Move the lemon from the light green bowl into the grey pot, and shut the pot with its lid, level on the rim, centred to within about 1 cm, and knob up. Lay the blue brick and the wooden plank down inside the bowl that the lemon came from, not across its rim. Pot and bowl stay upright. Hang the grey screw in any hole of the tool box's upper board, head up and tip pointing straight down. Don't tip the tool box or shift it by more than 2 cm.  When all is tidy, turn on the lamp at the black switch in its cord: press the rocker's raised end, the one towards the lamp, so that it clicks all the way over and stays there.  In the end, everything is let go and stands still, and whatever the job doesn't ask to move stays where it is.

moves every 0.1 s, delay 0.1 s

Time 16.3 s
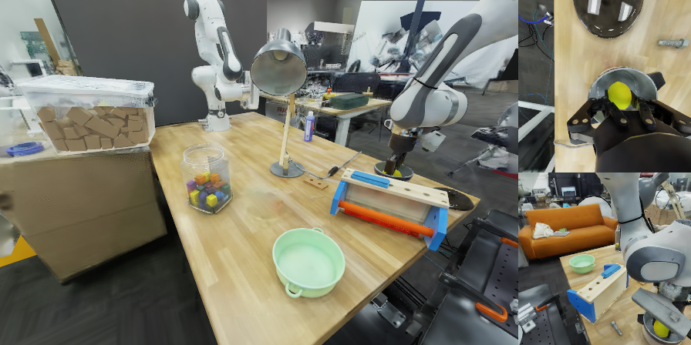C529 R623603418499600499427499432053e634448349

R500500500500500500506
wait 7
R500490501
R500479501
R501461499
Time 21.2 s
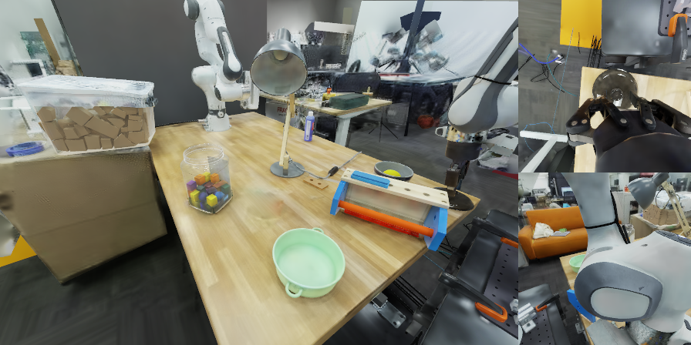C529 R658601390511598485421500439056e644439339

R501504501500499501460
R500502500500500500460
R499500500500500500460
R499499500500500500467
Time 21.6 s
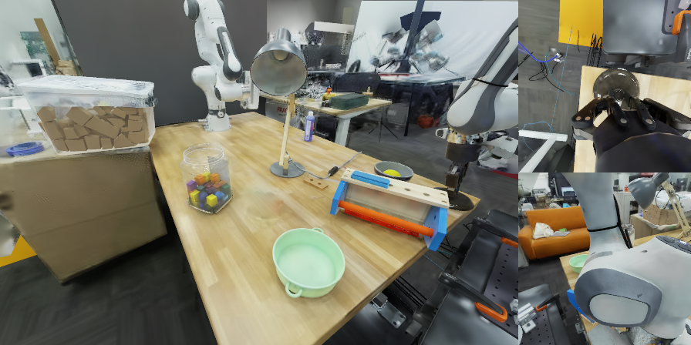C529 R658602390510599486421499439031e645440341

R499499500500500500470
R499499500500500500470
R500499500500500500470
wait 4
R499487500
R499476500
R492456507
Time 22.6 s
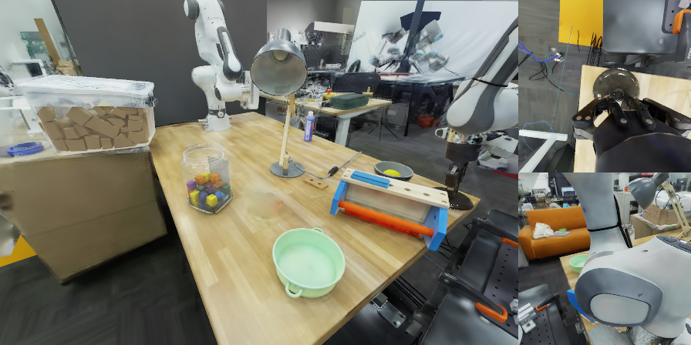C529 R658602391509599486421499439030e645439340

R486438513
R475429525
R467427534
R458444543
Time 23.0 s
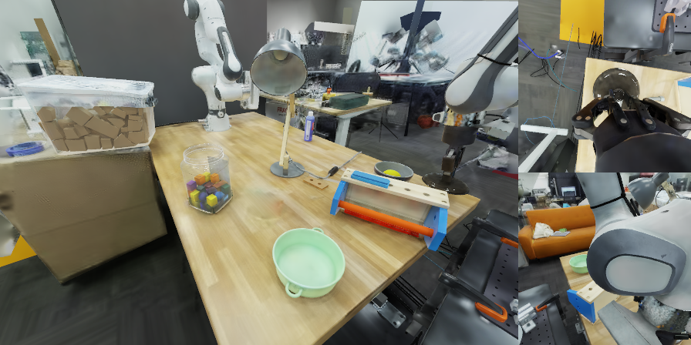C529 R653588397508599487422498438030e646434332

R453463550499501497490
R451483553498502496490
R450497555497502496490
R459505548496503497490
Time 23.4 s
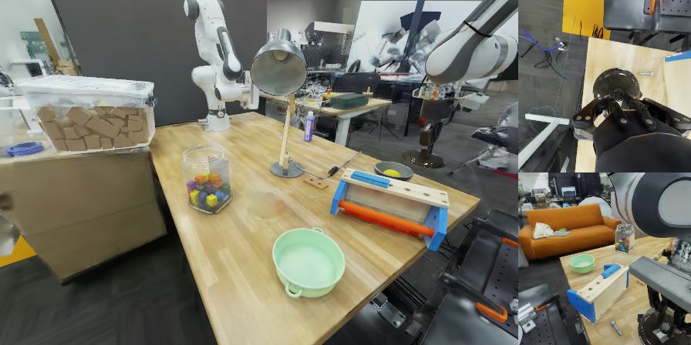C529 R638574412507599489423499437030e643433329

R467509542496503497490
R482508527497503497490
R493506515497503497490
R499503505497503497490
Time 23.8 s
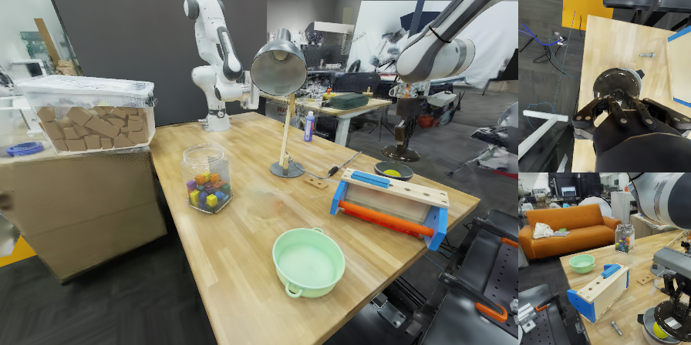C529 R628576424508599488423499436030e638438338

R501500500497504498490
R501498498498504498490
R501498498498503498490
R501498498499502498490
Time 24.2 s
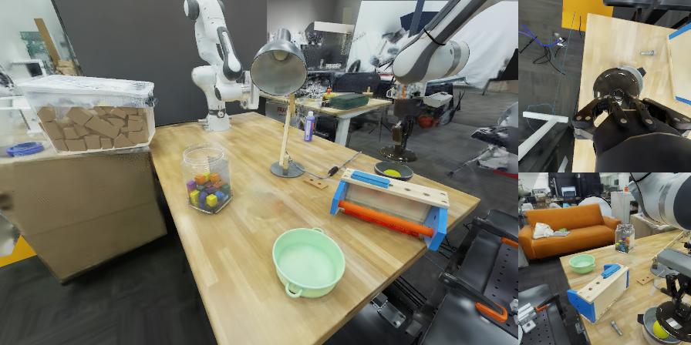C529 R628576425509599487422499437030e637440339

R501499499
hold
hold
R502501500
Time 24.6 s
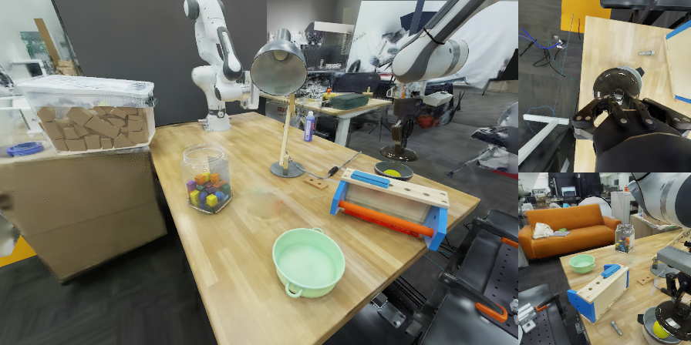C529 R627576424509599486421498439030e637440339

R503501501
R503500501
R503500501
R502500501
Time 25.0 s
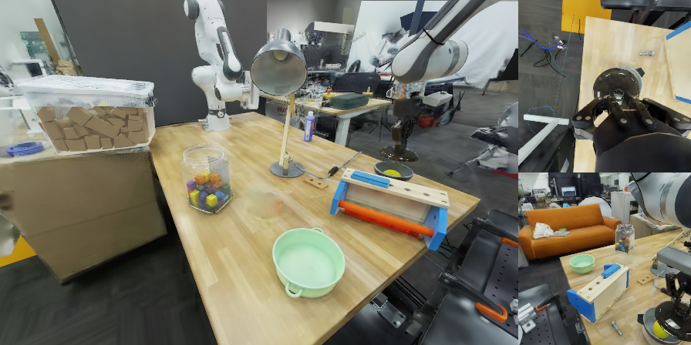C529 R628576424510599486421499439030e637440339

hold
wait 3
R495502494
R490504487
R486509481
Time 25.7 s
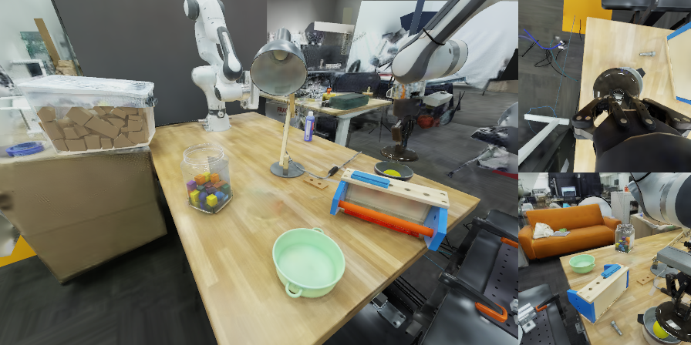C529 R628576424510598486421499438030e637440339

R484514476
R488520480
R493524486
R497525492
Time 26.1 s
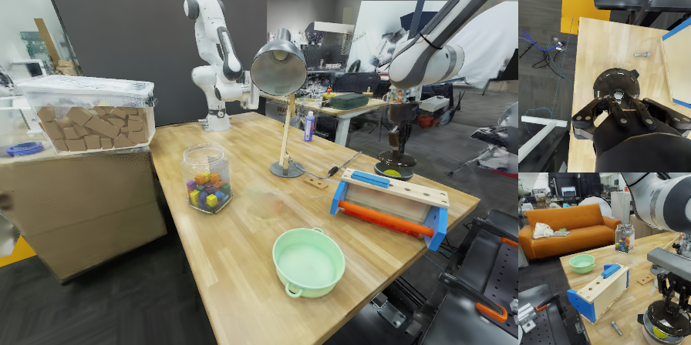C529 R624580419511598485421499438030e635440339

R499524496
R499517498
R498510498
R497505498
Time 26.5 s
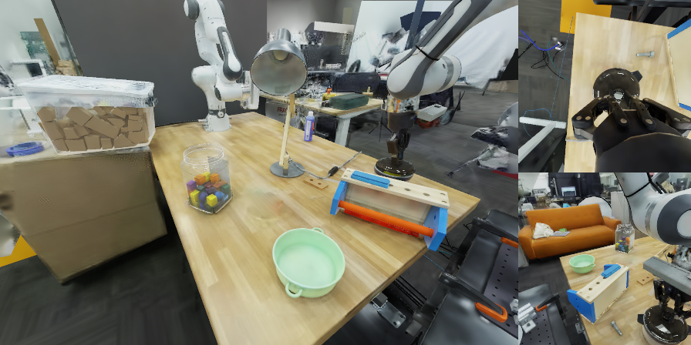C529 R624586418512598485422500438030e634442341

R497501499
R497501499
R497501499
R497501498
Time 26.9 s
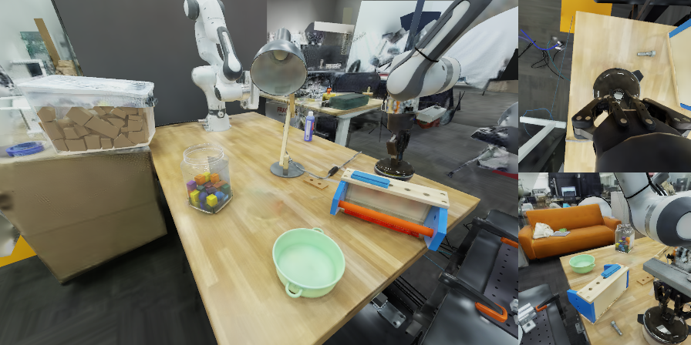C529 R624586418512598485422500438030e634442342

R498501497
R499500496
R499500496
R499500496
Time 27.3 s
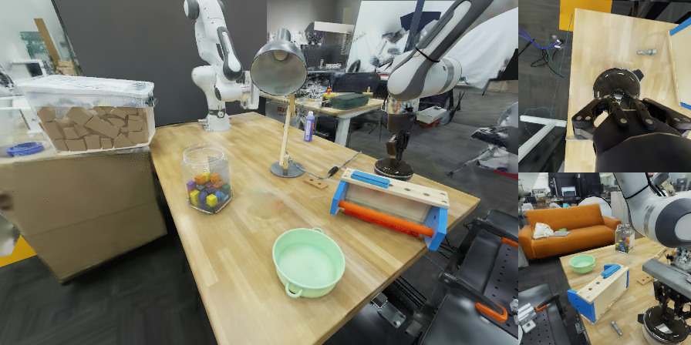C529 R623587419511598486421500438030e634442342

R499499497
R499499497
R499499498
hold
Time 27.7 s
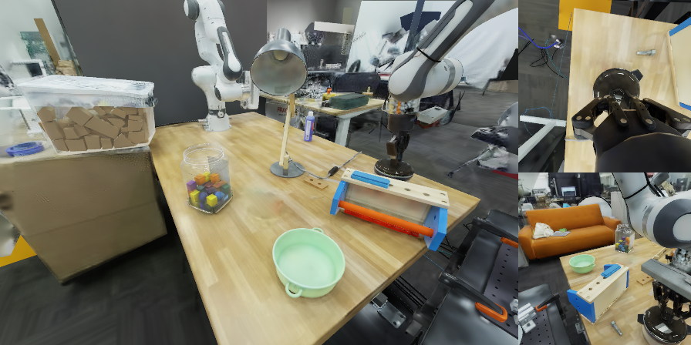C529 R623587418510599487421500438030e634442342

hold
hold
hold
R500499500499500500524
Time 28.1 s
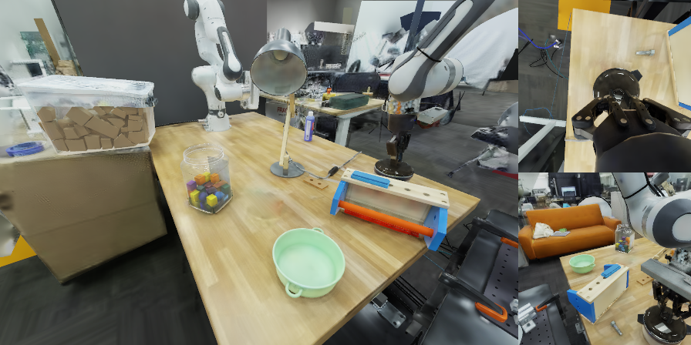C529 R623587418510599486421499439030e635442342

R500499500499500500524
R501499500499500500524
R501499500499500500517
R501499500499500500507
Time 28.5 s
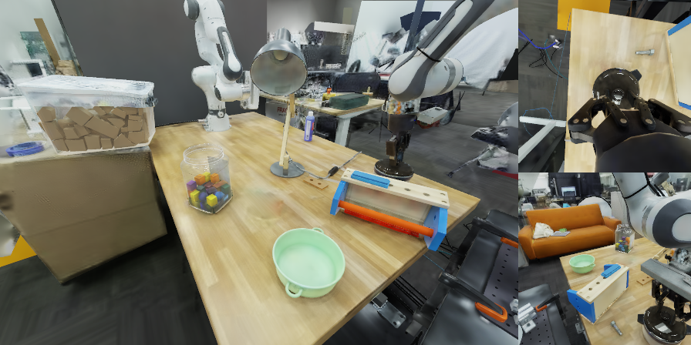C529 R623587418510599486421499439051e635442342

hold
hold
R501499502
R501499502
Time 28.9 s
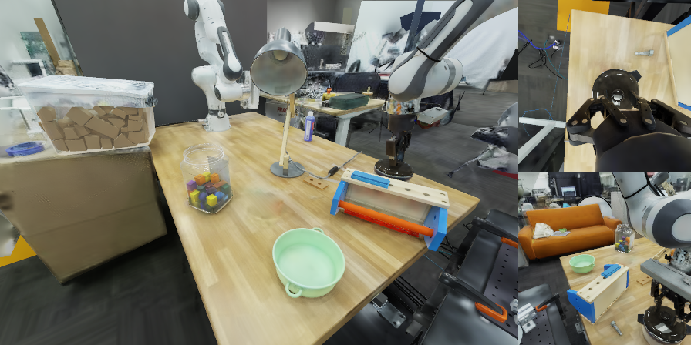C529 R623587417510598486421499439054e635442342

R500499503
R500499503
R500500502
R499491501
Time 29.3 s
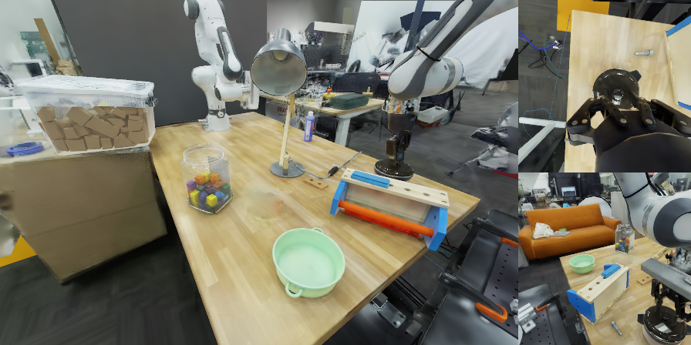C529 R623586417510598485421499439054e635442341

R497481501
R485479501501499500500
R473480500502499501500
R451487499503498502506
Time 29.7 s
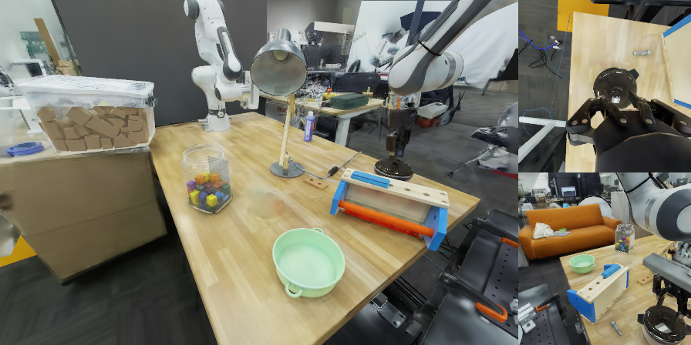C529 R622582418509599486421498439054e635441340

R434495497504499502506
R420500497504499502509
R414503498505500502500
R412507501505500502507
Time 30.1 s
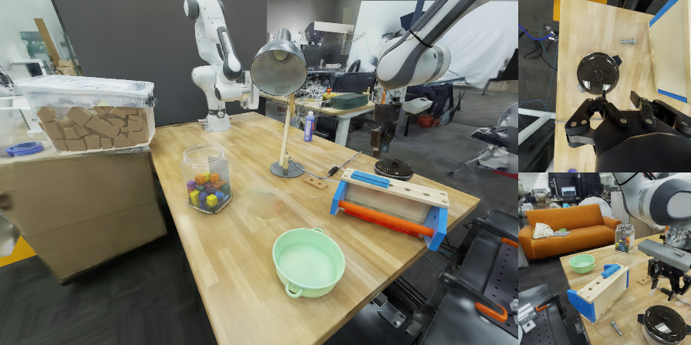C529 R604578417506599489424498436062e632440337

R413511504506501503500
R414521507506501503505
R415530509506501503500
R420540509506501503500
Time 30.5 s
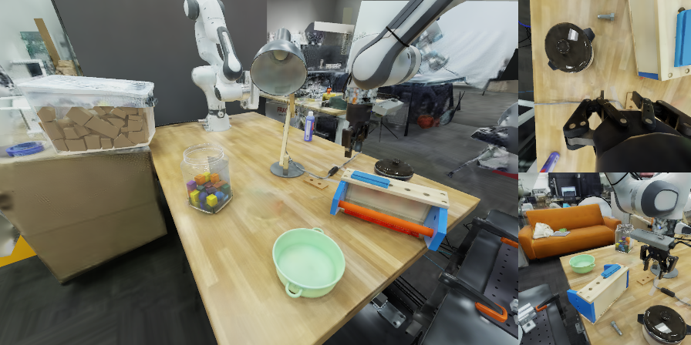C529 R578578416503600493425498434069e624443338

R425546510506501503500
R439545510505502503500
R450540510505502502500
R468529510504502502500
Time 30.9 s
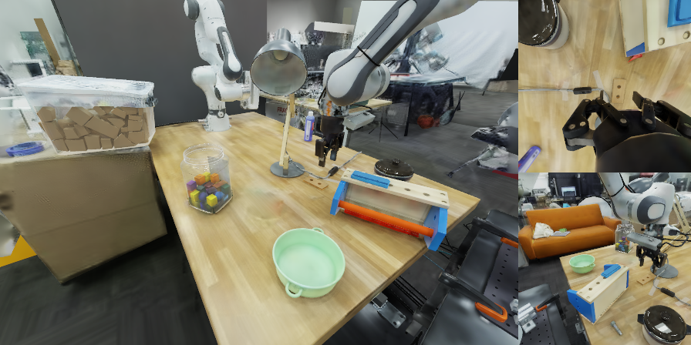C529 R558587416501600496426498432070e615451342

R480519509503502501500
R489511508503502501500
R492508506503502501500
R494507505503502500500
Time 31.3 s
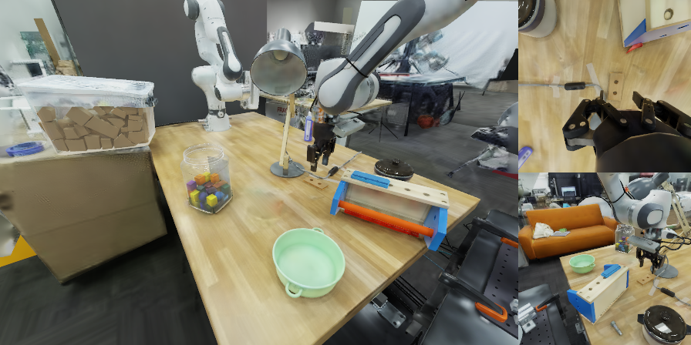C529 R553591417500600497427498432070e612455345

R494508503502502500500
R495508503
R496507502
R497505501
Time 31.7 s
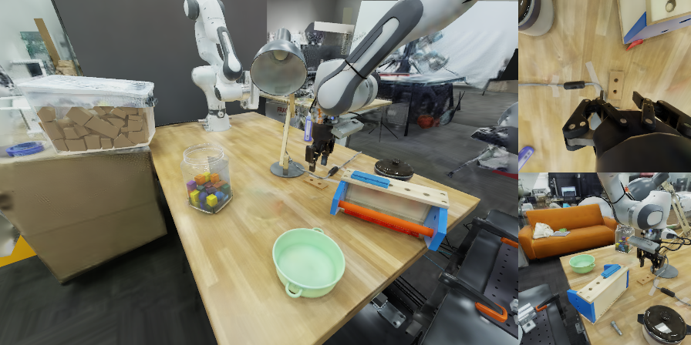C529 R552592418499600498425498434070e611456345

R499502501
hold
R501498501
R502498501
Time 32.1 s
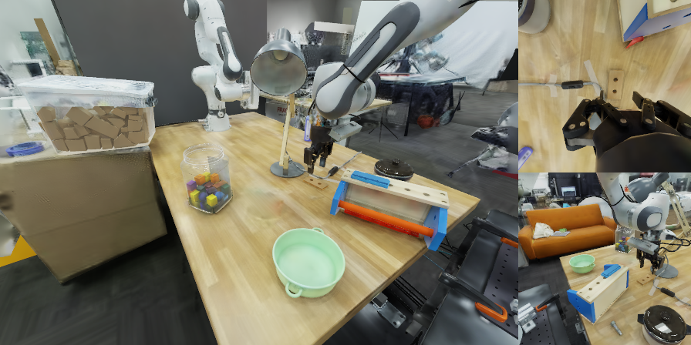C529 R551594418499600499425499434070e610457346

R502498500
R502499499
R503499499
R502499499
R502499499
R502499499
R502499499
R502499499
R502499499
R502499499
R502499499
R502499498
R502509497500501500500
R502520496
R501531496
R499541498
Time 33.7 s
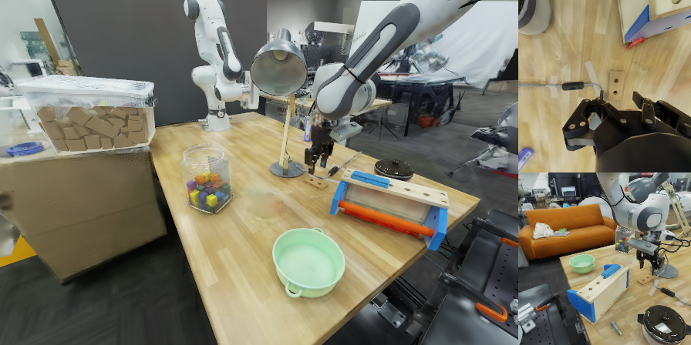C529 R552595418500600499425499434070e610458346

R497541501
R495537502
R494525504
R492514506
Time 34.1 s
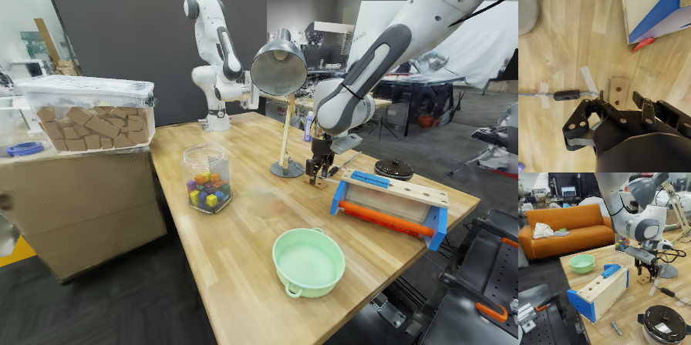C529 R554605416501600498425499434070e608462348

R491507507
R491504507
R491504506
R493505505
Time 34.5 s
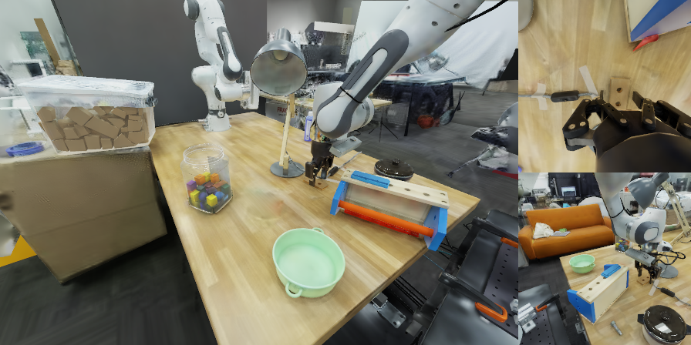C529 R553606417500600499425499434070e608463349

R495506502501501501460
R496505501500501501460
R498503500500501500460
R499500500500500500460
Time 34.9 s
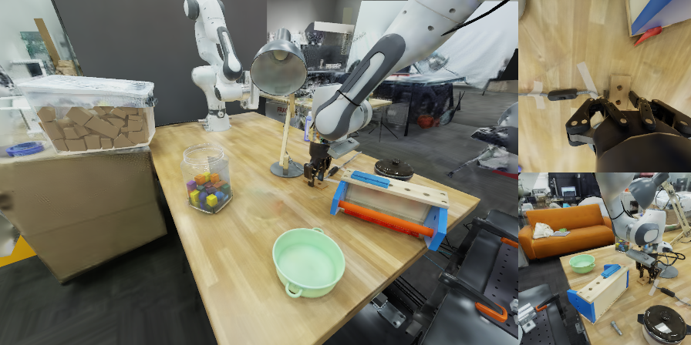C529 R552608418499600500424499435051e607465350

R501499499500500500460
R502500499500500500460
R502500499500500500460
R502500499500500500460
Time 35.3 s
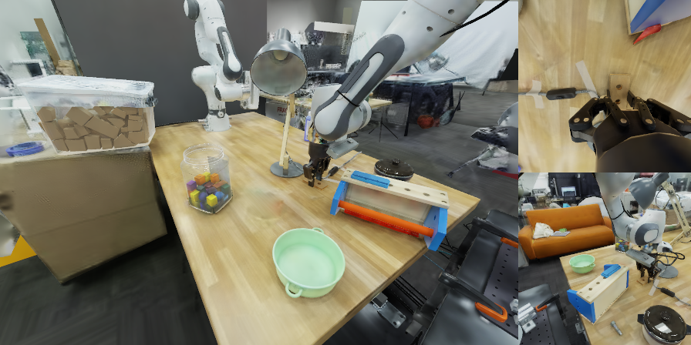C529 R551608418499600500424499435043e607465350

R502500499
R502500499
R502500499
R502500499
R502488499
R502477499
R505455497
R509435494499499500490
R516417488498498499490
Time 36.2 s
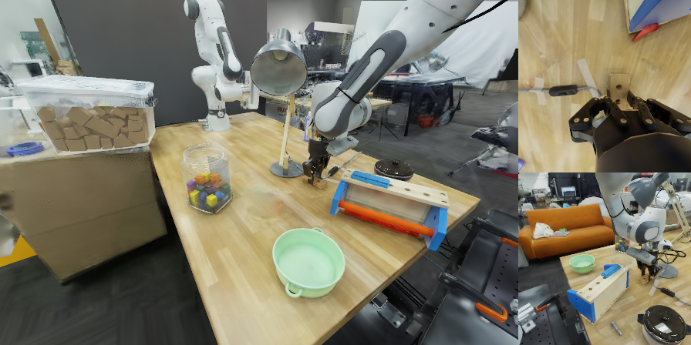C529 R551604419498600501424499435040e608462348

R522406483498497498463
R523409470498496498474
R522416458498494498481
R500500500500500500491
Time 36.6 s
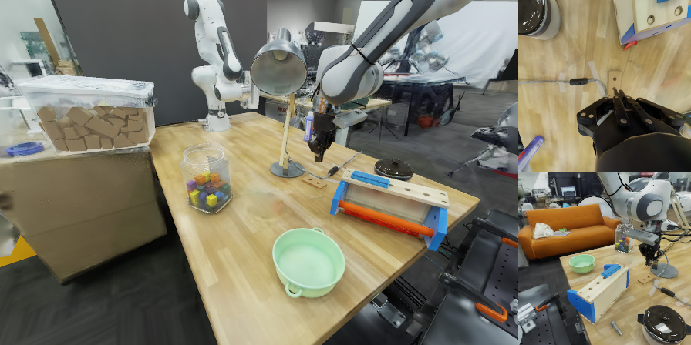C529 R553580417498600501424499435004e614450341

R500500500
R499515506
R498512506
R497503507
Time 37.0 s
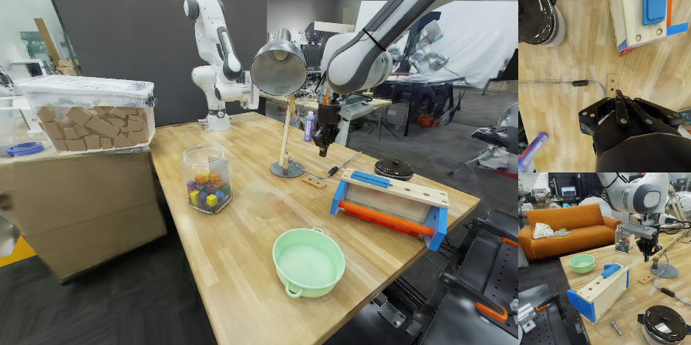C529 R554577415498600501425499434000e617446337

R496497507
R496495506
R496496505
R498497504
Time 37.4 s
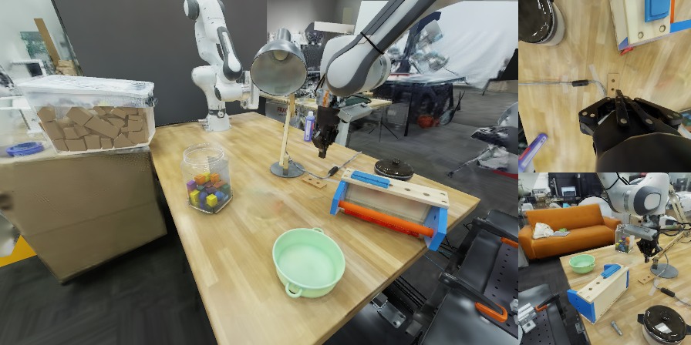C529 R554578416498600502424499435000e617447338

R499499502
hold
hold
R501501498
